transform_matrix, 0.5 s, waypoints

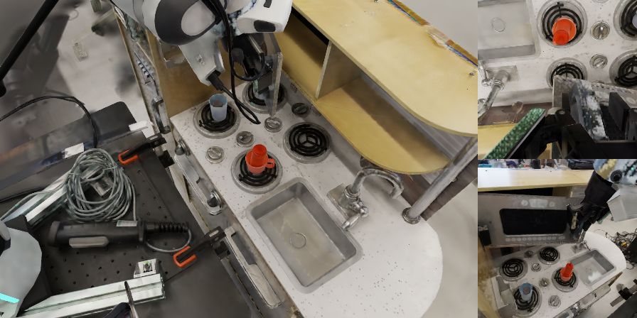R 555 68 325, 23 -1 -97, 4 100 0, 45. Camera 266 -373 883, 26 46 -85, 87 -50 0
matrix: -0.973 0.040 0.229 0.555 0.039 0.999 -0.010 0.068 -0.229 -0.001 -0.973 0.325; gripper: 0.045

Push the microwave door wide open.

matrix: -0.999 0.039 -0.012 0.568 0.039 0.999 -0.005 0.066 0.012 -0.005 -1.000 0.424; gripper: 0.006
